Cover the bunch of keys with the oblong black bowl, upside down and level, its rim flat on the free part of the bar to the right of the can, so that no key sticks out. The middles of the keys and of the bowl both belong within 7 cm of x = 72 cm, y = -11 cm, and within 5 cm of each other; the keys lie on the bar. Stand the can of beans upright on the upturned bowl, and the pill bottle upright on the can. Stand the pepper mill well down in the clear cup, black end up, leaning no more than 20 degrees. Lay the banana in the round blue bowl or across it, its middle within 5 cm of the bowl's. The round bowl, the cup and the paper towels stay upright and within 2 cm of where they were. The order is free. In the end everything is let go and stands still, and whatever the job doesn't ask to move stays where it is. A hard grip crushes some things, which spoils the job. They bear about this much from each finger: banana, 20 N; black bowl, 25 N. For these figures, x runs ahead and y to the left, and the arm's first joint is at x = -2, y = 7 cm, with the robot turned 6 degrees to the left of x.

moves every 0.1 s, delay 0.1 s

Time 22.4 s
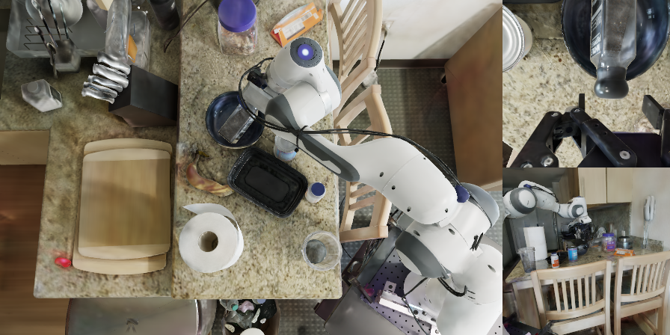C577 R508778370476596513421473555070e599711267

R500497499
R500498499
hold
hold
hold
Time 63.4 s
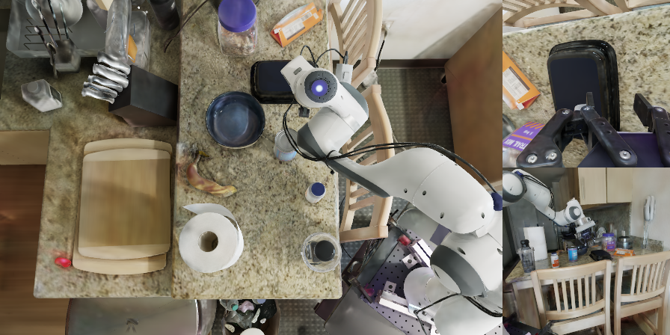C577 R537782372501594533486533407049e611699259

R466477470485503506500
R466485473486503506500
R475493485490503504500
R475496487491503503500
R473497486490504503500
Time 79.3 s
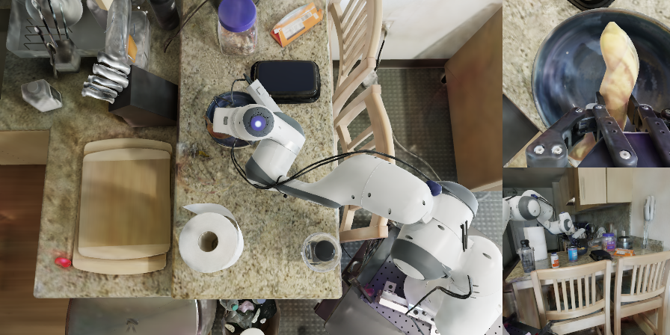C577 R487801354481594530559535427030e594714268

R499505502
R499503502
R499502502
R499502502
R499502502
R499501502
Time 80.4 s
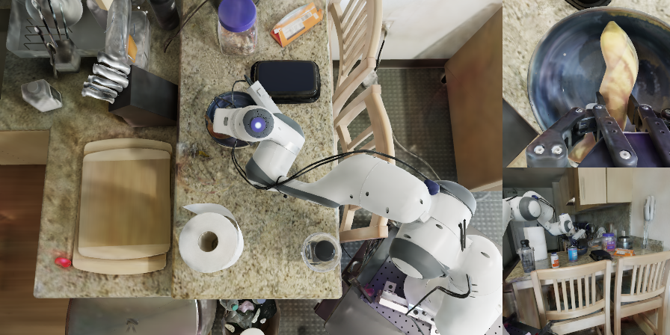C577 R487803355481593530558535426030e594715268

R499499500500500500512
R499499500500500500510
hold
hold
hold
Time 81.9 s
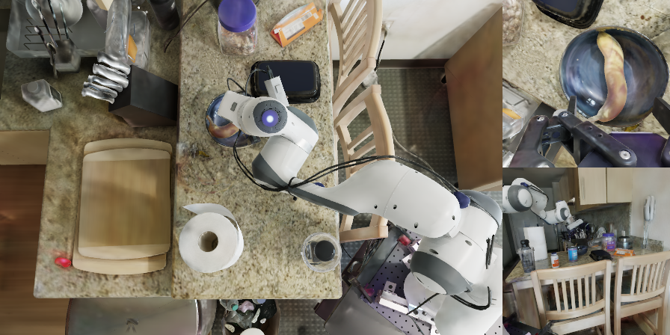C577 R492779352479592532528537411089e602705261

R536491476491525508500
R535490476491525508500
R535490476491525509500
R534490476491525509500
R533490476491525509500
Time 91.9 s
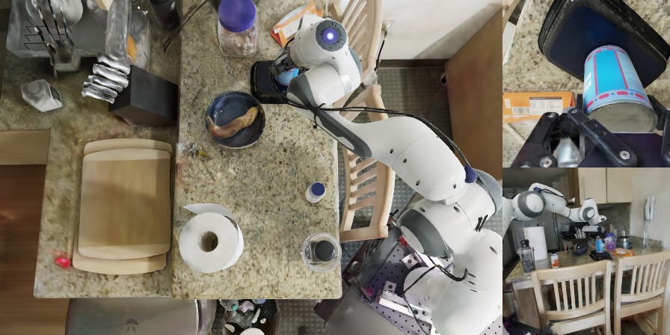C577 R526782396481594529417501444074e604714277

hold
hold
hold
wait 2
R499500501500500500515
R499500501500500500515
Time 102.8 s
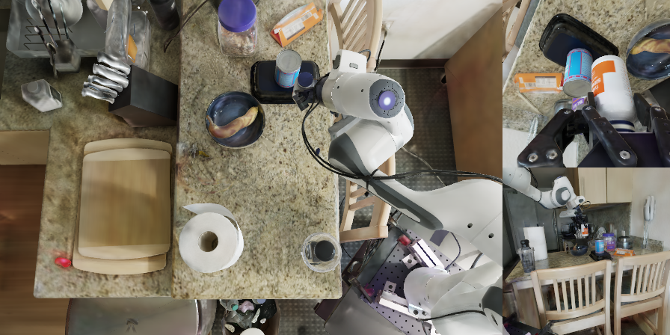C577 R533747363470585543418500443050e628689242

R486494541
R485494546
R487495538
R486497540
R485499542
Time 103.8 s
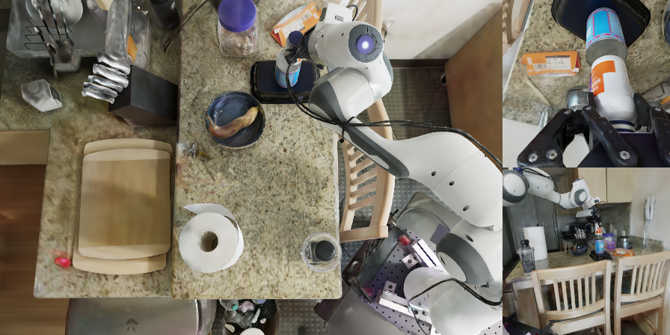C577 R529749392473585545416501446050e615700264

R487506515500496501490
R489506507500496501490
R491505500500496501490
R493505496500496501490
R493505495501496501490
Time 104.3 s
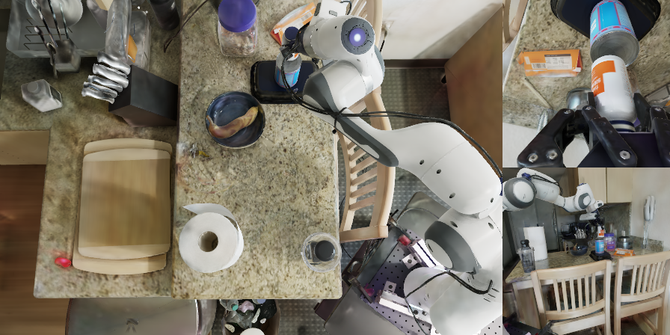C577 R527754397473586544416501447050e612704269

R493505494501496501490
R494506494501496501490
R494507493502496502490
R494507493502496502490
R494504493502496502490
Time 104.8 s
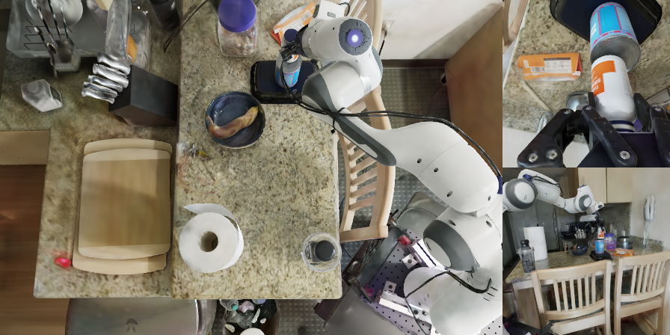C577 R527757397473586543416501447050e612705270

R494501492502496502490
R495500492501496502490
R495500492501496501490
R495500492501496501490
R495500492501496501490
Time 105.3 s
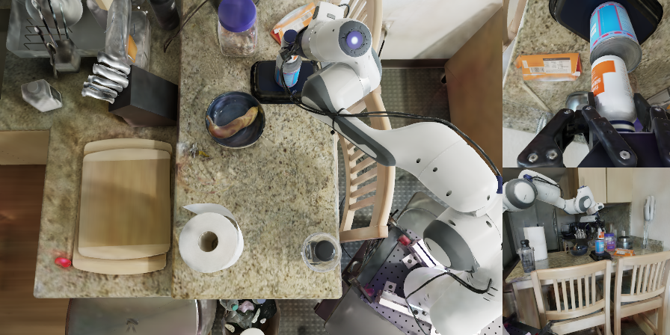C577 R527758397473586544416501446050e612705270

R496500492501497501490
R498500493
R501499493
R501499495
R502499497
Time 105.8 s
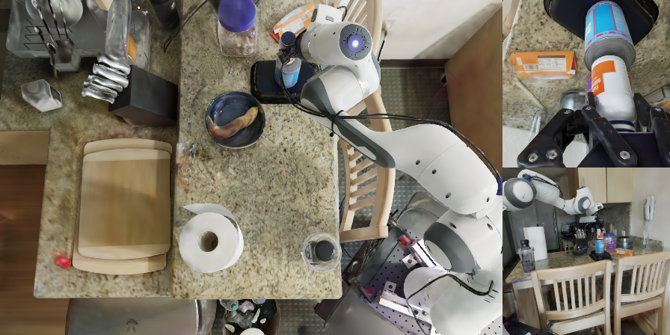C577 R525758396471585544417500444050e612704269

hold
hold
hold
hold
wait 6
R499499501500500500522
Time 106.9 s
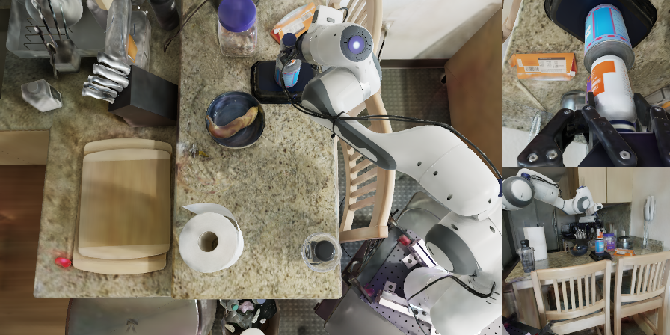C577 R526758395471585543417500444050e612704268

R499499501500500500522
R499499501500500500522
R499499501500500500512
hold
hold
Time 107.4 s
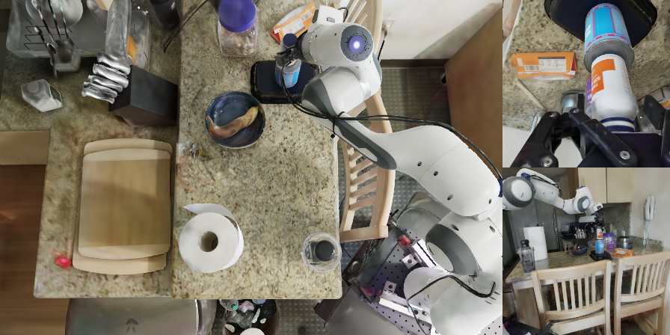C577 R525757395471585544417500444071e612703268

R504483494
R509466487
R514451480
R519442474
R521440471
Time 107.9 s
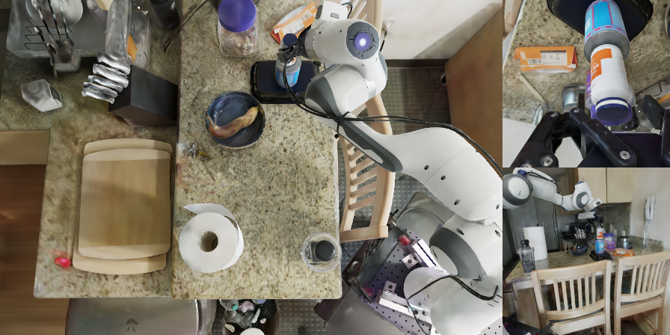C577 R527748393470584545417500444071e614701265

R522442471
R517463479
R511482488
R506499495
R503507499
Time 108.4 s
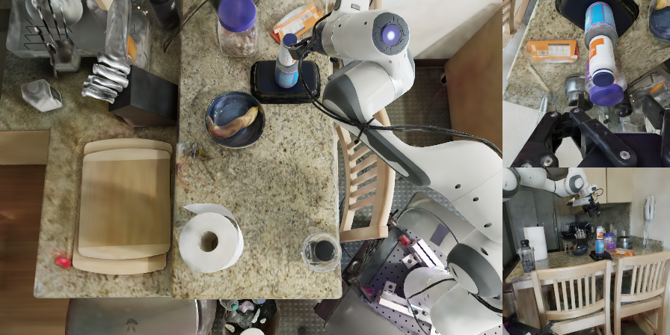C577 R532729385470584545417501444071e619696258

R502509500
R502508500
R502506500
R501504500
hold
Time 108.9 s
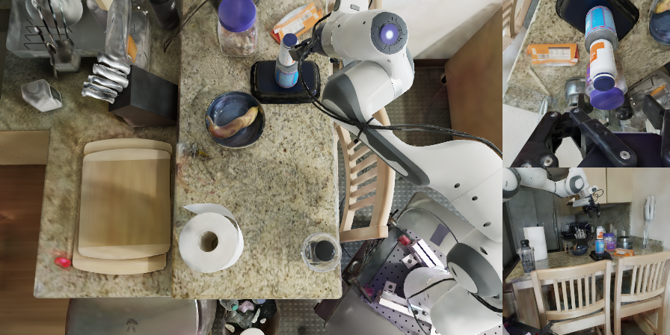C577 R532731385471585544417501444071e619696258

hold
hold
hold
hold
hold
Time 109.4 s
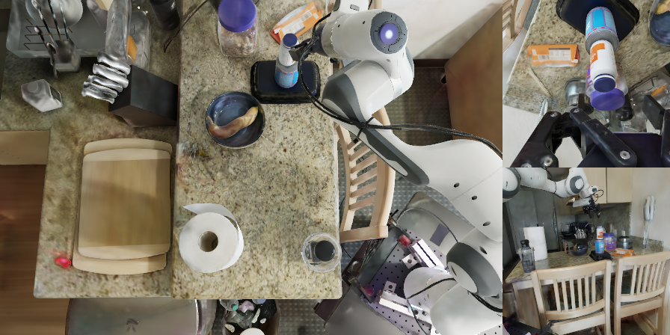C577 R532731385471585544417501444071e619696259

hold
hold
hold
hold
hold
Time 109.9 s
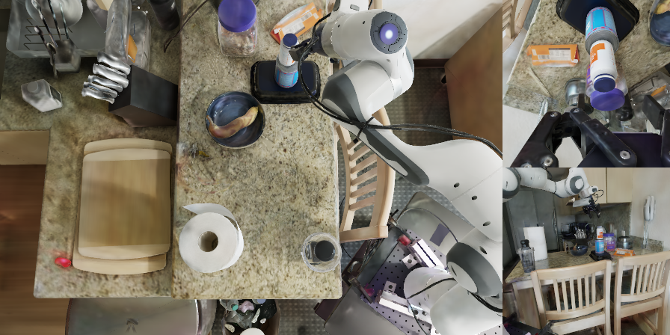C577 R532731385471585544417501444071e619696259

hold
hold
hold
hold
hold
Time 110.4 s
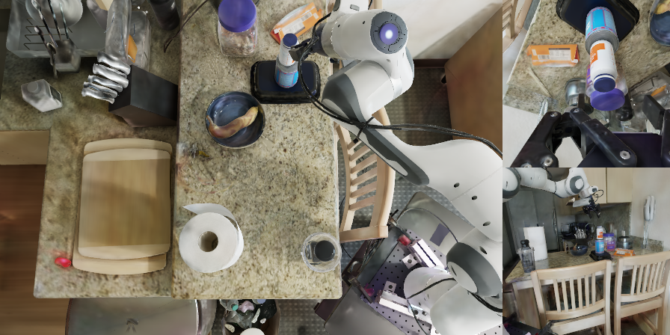C577 R532731385471585544417501444071e619696259

done
